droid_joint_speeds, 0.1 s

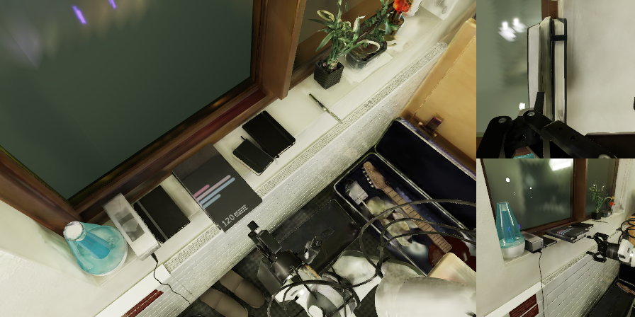R joints 29 10 -7 -148 -157 112 83, 595 141 -19, 100 -1 -2, -2 -2 -100, 88. Camera 410 350 944, 34 -30 -89, -67 -74 0

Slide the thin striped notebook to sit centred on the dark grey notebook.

[0.00, 0.02, -0.01, 0.04, 0.00, 0.02, 0.00, 0.00]
